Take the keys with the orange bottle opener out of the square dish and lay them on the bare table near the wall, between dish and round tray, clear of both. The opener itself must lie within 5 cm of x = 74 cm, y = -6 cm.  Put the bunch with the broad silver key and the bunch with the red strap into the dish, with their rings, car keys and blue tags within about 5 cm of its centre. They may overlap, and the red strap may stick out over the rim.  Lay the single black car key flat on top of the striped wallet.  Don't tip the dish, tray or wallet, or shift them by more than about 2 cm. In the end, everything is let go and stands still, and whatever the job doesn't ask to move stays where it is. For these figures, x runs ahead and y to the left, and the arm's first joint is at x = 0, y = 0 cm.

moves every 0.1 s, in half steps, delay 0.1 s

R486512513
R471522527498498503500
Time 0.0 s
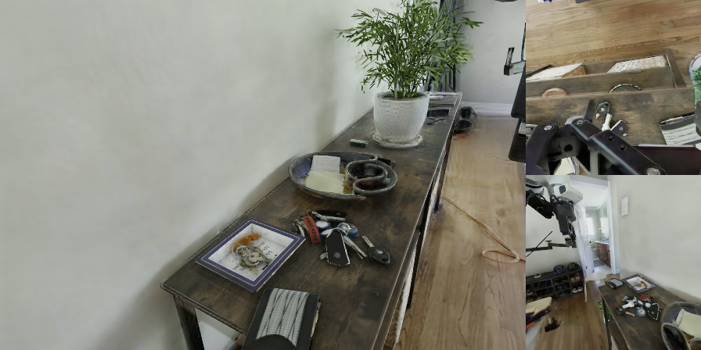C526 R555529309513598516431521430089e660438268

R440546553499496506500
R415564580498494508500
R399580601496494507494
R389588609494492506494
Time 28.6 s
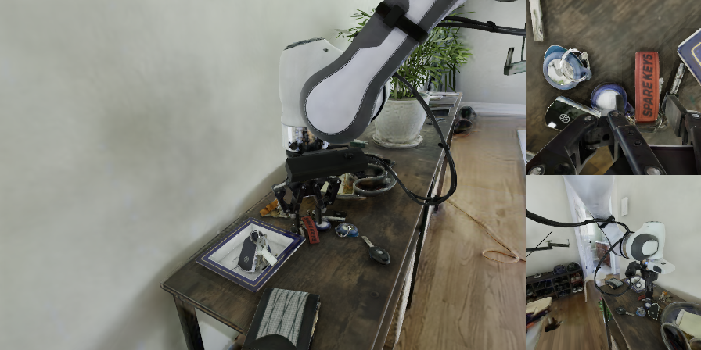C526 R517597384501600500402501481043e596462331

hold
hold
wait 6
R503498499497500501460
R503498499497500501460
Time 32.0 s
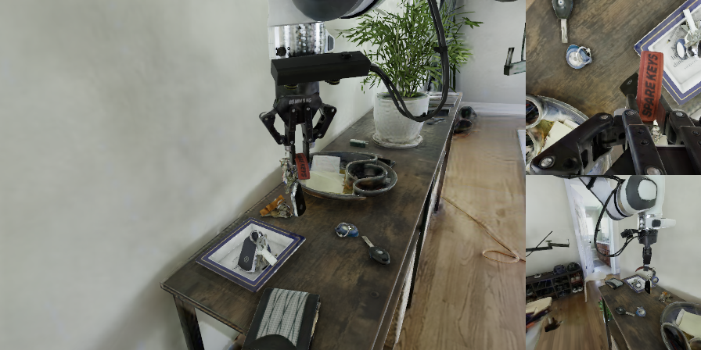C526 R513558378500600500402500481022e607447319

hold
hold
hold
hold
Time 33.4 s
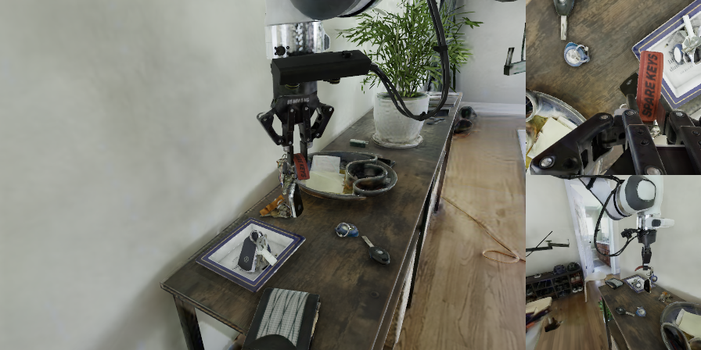C526 R511558376500600500405500470022e607447318

R463508456500416500490
R465510461501414498490
R470514471503420499490
R472516480503426499490
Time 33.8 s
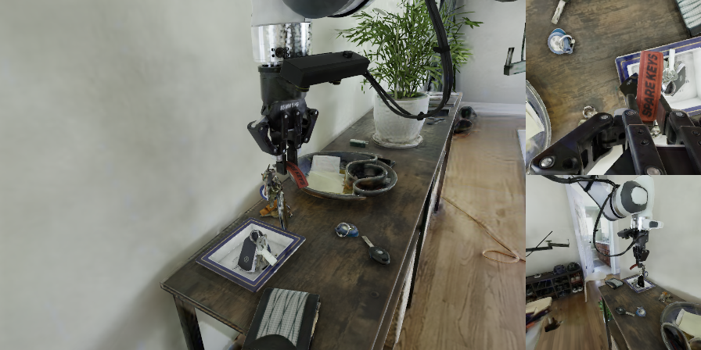C526 R506558368500600498424499435022e605448317

R476538489503448499490
R478558494503468499490
R463572493503482499490
R444578489503488502490
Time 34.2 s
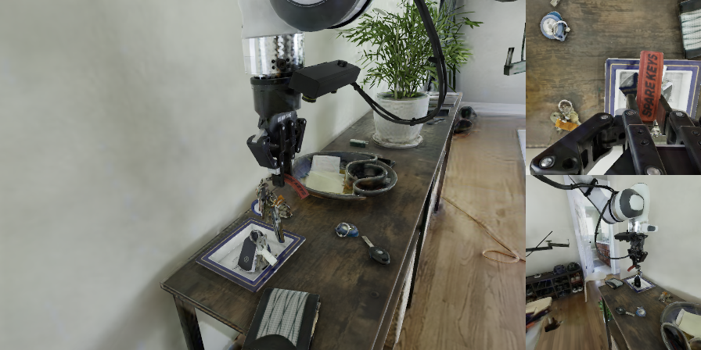C526 R504562364502600498440500420022e603449318

R436582487504490505490
R435586488504494505490
R454590497505498503490
R472594505
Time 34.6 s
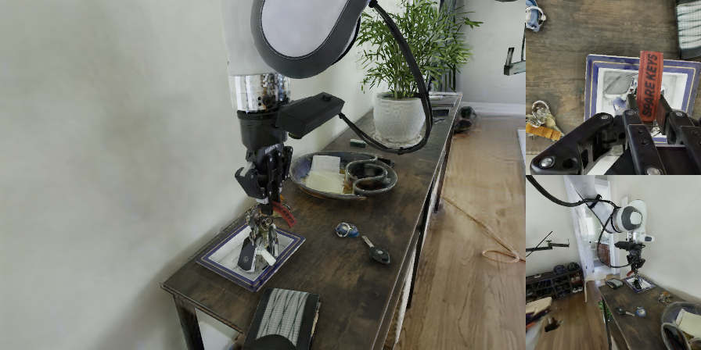C526 R498574360502600498444499417021e597455321

R480590514
R485582519
R480572519
R485584519
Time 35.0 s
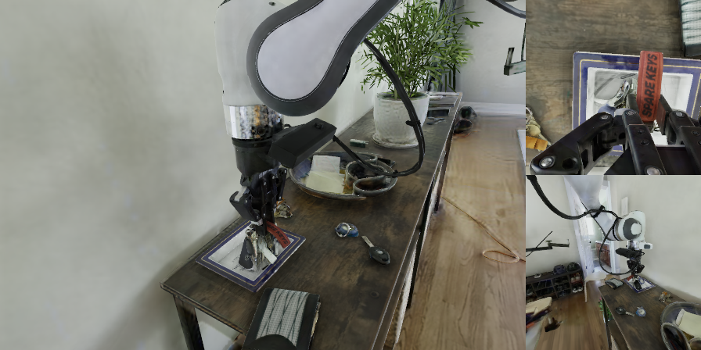C526 R495582360501600498444499417021e593459324

R493582517
R503580515
R512576511501498498521
R519574511501498498521
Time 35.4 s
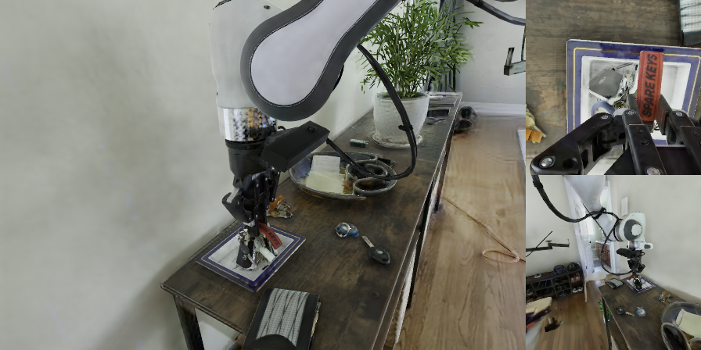C526 R492582360499600499444499417021e592461324

R520574509502498497521
R522572510500498496514
R524572514500500496505
R526570515
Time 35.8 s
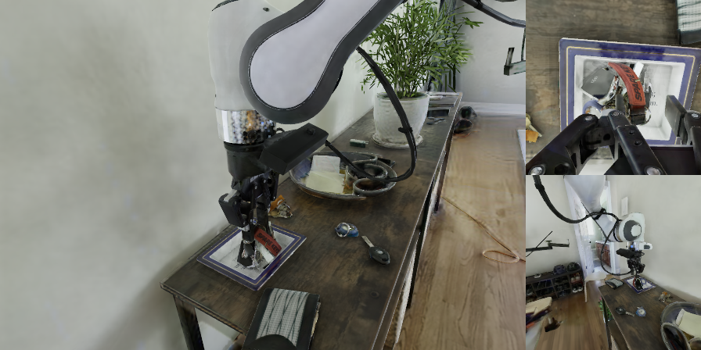C526 R491583359499600499444499417042e591461324

R526570515
R526568515
R526568515
R526568515
R524568514
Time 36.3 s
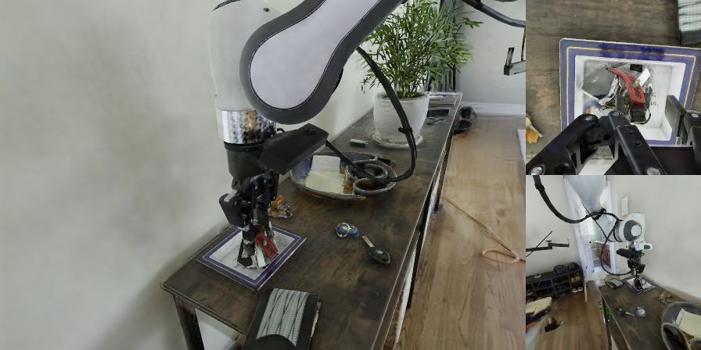C526 R492583360499600499444499417042e591461324

R524568514
R524568514
R524568514
R523564513
